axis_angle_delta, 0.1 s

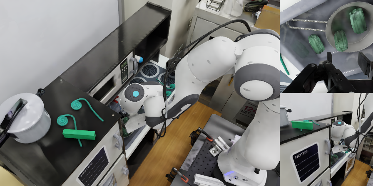R 558 85 27, 26 -15 -95, 50 87 0, 50. Camera 215 506 964, 31 -50 -81, -85 -53 0

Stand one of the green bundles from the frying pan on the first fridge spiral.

position: -0.1 0.0 0.0; rotation: -0.78 0.62 0.08 0.2; gripper: 5.0
